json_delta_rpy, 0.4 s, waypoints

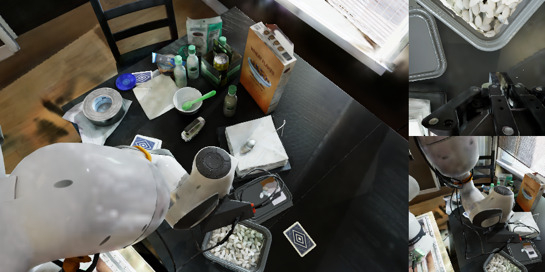R 378 -195 91, 2 0 -100, -85 52 -2, 10. Camera 233 -298 901, 33 29 -90, 66 -75 -1

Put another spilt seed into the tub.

{"arm": {"position": {"x": -27.7, "y": -104.6, "z": 0.0}, "rotation": {"roll": 0.0, "pitch": 1.1, "yaw": -14.4}, "grip": 0.00}}
